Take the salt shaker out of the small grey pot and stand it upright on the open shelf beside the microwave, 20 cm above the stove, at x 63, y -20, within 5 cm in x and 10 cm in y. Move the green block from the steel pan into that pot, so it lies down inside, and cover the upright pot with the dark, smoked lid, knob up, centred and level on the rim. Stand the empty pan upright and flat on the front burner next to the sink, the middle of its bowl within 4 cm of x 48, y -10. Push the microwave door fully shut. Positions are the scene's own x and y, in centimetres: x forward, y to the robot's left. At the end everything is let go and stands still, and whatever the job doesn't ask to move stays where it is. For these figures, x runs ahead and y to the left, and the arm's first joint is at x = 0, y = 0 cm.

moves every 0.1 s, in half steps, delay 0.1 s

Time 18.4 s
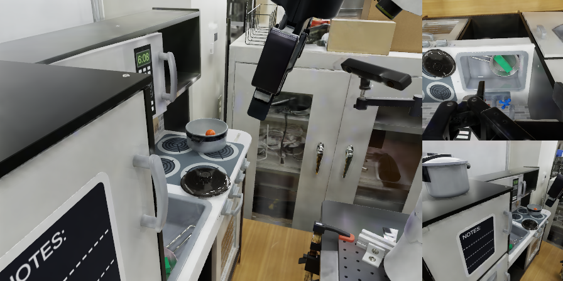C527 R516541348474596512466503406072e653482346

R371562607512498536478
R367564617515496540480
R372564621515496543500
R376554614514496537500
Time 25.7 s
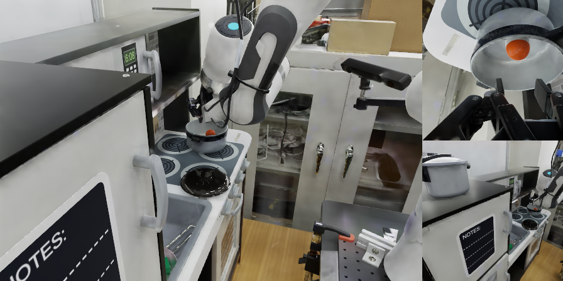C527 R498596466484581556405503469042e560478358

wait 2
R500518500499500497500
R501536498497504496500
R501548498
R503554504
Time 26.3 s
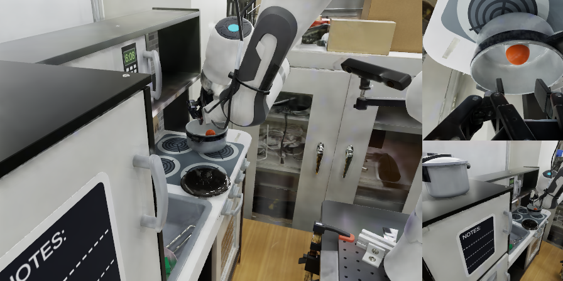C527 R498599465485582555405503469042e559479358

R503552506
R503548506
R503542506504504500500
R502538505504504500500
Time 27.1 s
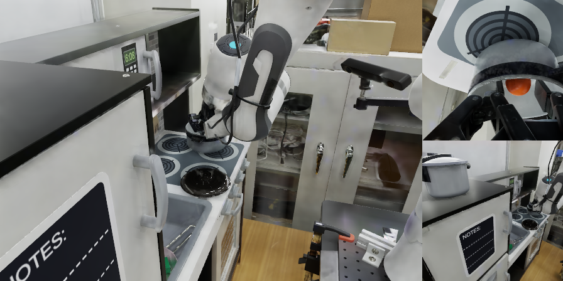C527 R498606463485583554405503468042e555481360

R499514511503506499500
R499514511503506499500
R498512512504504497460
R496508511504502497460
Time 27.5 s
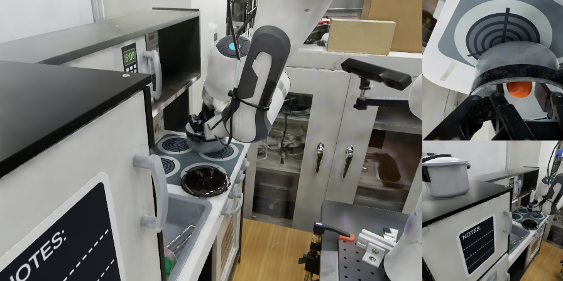C527 R499607463486583554405503470041e554482360

R493502512503500499460
R493500508503500499470
R498500504500500500470
R501500498500500500470
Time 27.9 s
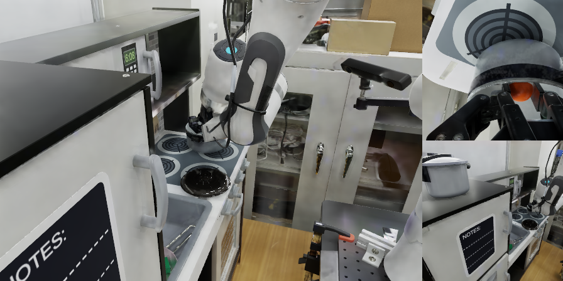C527 R498608465486582556405504470029e552484359

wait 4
R501478498
R502458501
R504428502503498499490
R505404498503494499490
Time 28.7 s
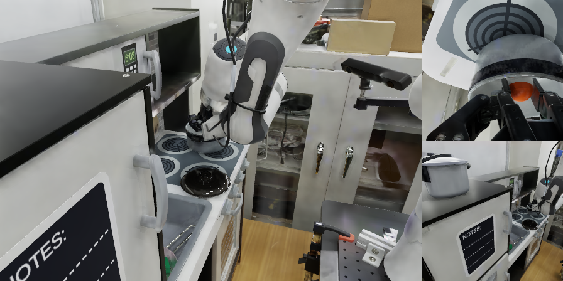C527 R498604467487580558404505471029e554483357

R509378480502484496490
R515366460500476496490
R520376438490468492490
R523404421481464489490
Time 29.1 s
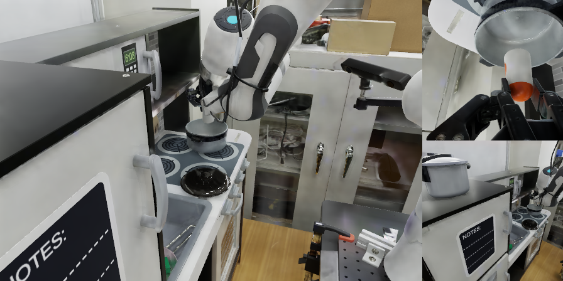C527 R497581467483575564406507466029e564477350

R522460427476470489490
R515484426476466489490
R516510445481472489490
R513494439485466490490
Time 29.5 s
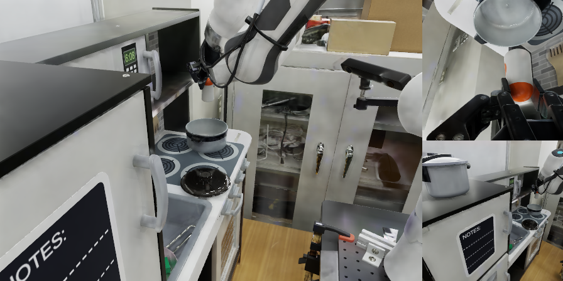C527 R496567459475578557412506454029e582470346

R505482425489458494490
R505490432491462495490
R500484418495454497490
R495484413499450502490
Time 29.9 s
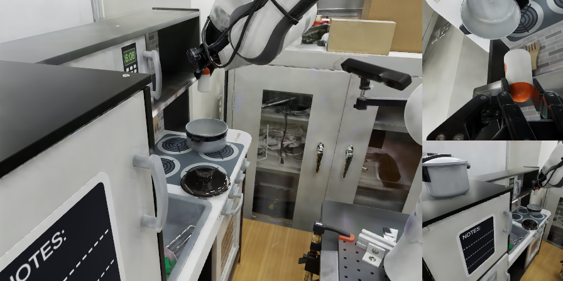C527 R493558451463578551421503439029e594467346

R488476409503442506490
R482482421505446507490
R476496436504452505490
R473516462501466498490
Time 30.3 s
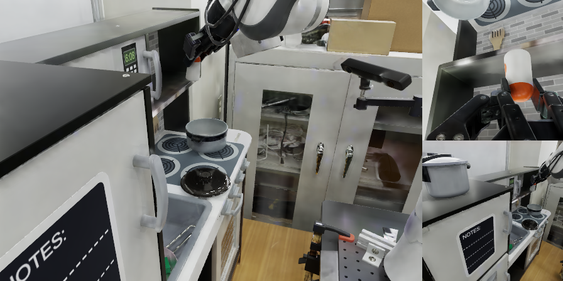C527 R487547441444571542439498421029e606466349

R471532482501474494490
R474544497499482490490
R474552506500486488490
R479558509498490487490
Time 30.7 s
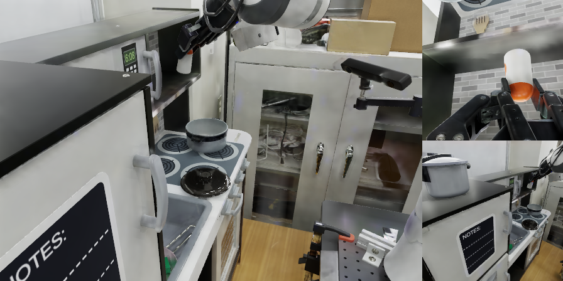C527 R484544439439569539445498417029e609465352

R485560506498490487490
R492562502498492487490
R496560500498492487490
R499558497498492487490
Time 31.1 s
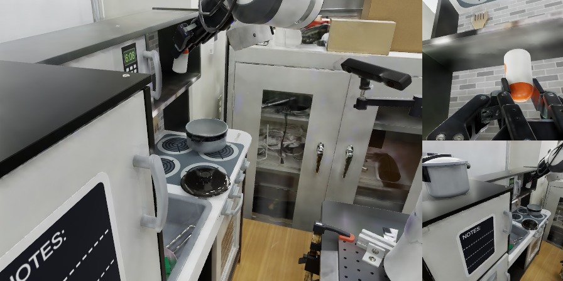C527 R481544440439569539445498417029e607465354

R499558497496492486490
R499552497498492487490
R499538497498494492490
R501518498498496495490
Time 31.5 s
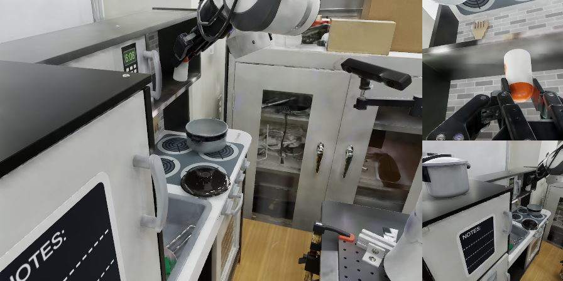C527 R481551440441572537448500415029e605465356

hold
R501492498
R502490496
R504494497
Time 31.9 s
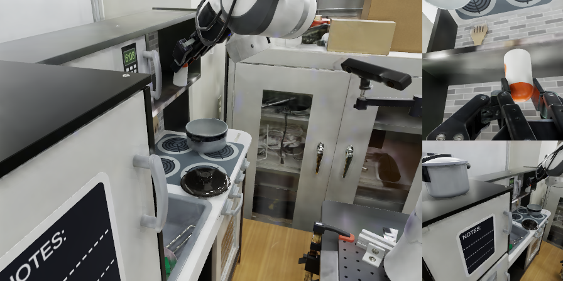C527 R481552440441573536448500414029e604465358

R506496497
R506498497
R506498497
R506496497
R506496497
R505498498
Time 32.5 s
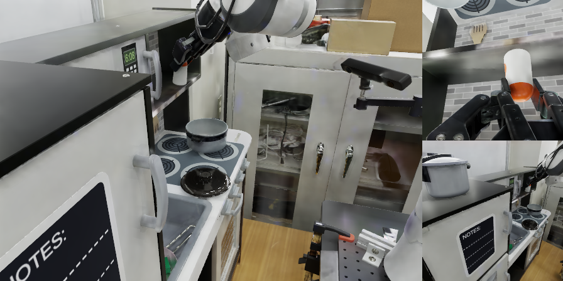C527 R481551440441573536448500414029e604465357

R505500498
R505504498
R505506498
R503504499
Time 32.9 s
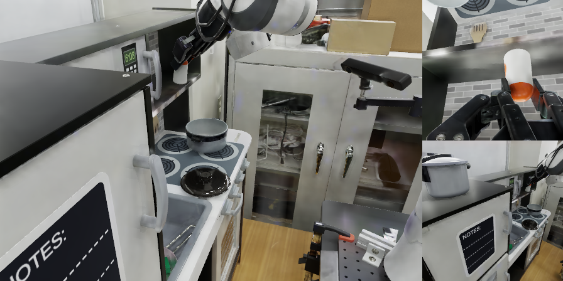C527 R481551440441573536448500414029e605465357

R503502499
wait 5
R484506509
R469510519
R455516528
R441522536
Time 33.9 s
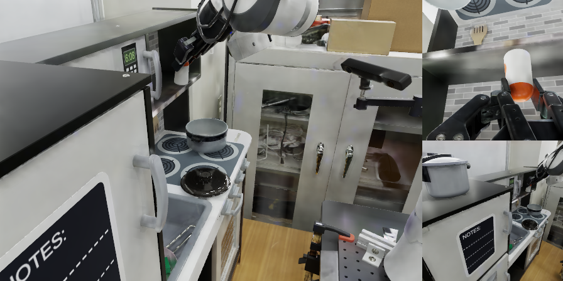C527 R481551440441573536449501414029e604465358

R435526540
R437528541
R442528539
R449524534
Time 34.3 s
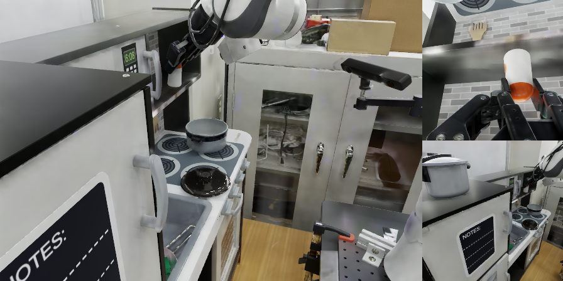C527 R476554443441573536450502414029e599465362

R457522529
R461518524
R468514521
R472510517
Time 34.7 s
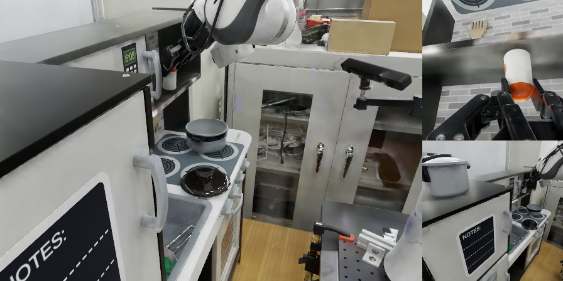C527 R473556445442573536449502414029e595465365

R475508516
R476506514
R478506515
R478506515
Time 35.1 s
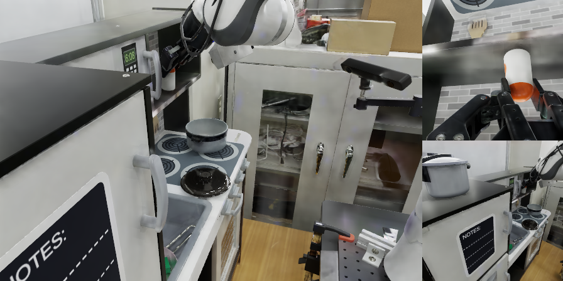C527 R473556445442573536449502414029e595465366

R481508514
R485508510
R490506506
R496502500
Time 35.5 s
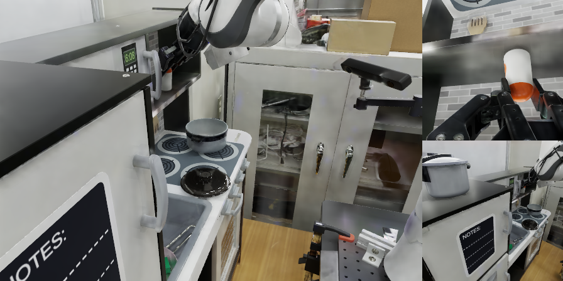C527 R470557447441573536448500414029e592466368

R501498498
R505498496
R506498497
R506498497
R506498497
R506498497
R506498497
R506498497
R506498497
R506498497500500500514
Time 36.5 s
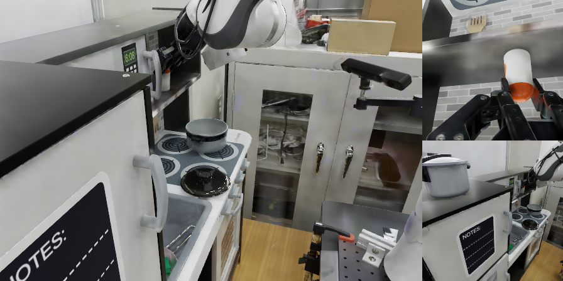C527 R469557447441572536448500414029e592466368

R506498497500500500514
R506500497500500500514
R505500496500500500509
R505502496
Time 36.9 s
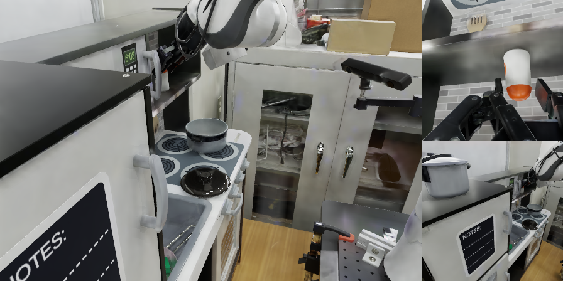C527 R470557447441572536448500414043e592466368

hold
hold
hold
hold
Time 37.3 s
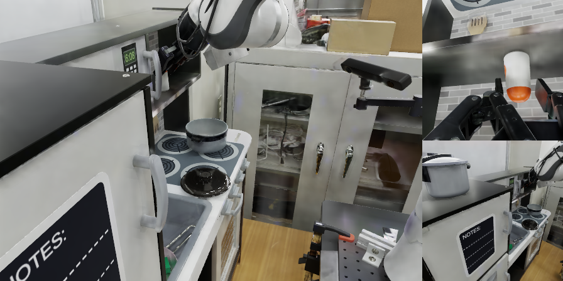C527 R470557447441572536448500415043e592466367

hold
hold
R514496492
R528494483
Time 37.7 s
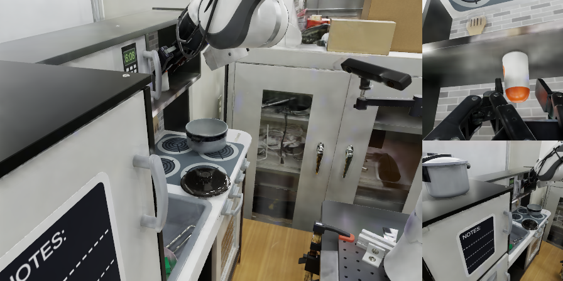C527 R470557446441572536448500415043e593466367

R548492467505496496500
R563490452506494494500
R568504439508490490508
R565518431508486486508
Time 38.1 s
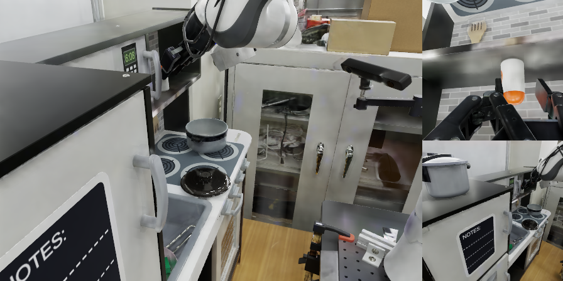C527 R475557443441573536449501414043e597465364

R564558421506482481508
R561592415506478476500
R544618399506472472500
R528630387505468471500
